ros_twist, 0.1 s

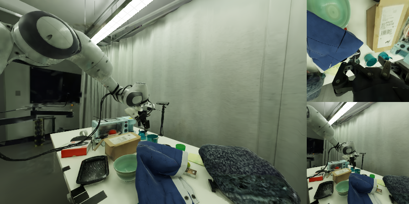R 698 200 222, 26 22 -94, 11 96 25, 87. Camera 184 -391 456, 72 69 -4, 69 -72 3

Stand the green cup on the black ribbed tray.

twist: {linear: {x: 0.113, y: -0.143, z: 0.004}, angular: {x: 0.60, y: 0.06, z: -1.59}}
gripper: {position: 0.087}
